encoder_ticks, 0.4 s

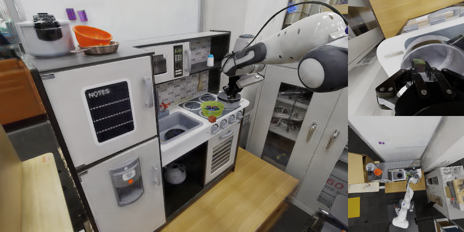R joints -21 60 -14 -56 10 131 -14, 747 -421 41, 23 -18 -96, 32 94 -10, 25. Camera 221 457 469, 67 -57 -48, -66 -75 -3
1807,2730,1894,1408,2158,3541,1891,25

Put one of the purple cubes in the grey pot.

1806,2738,1898,1405,2161,3554,1887,0
